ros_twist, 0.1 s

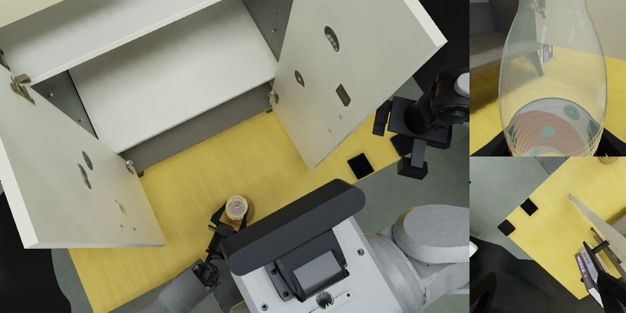R 192 -319 593, 1 0 -100, 68 73 1, 89. L 255 10 161, 60 -79 -10, -80 -60 0, 60. Camera 159 69 1351, 19 -11 -98, -48 -88 0

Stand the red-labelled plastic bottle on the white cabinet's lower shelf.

right_twist: {linear: {x: 0.000, y: 0.000, z: 0.000}, angular: {x: 0.00, y: 0.00, z: 0.00}}
right_gripper: {position: 0.089}
left_twist: {linear: {x: 0.168, y: 0.084, z: 0.190}, angular: {x: -0.01, y: -0.01, z: 0.74}}
left_gripper: {position: 0.053}
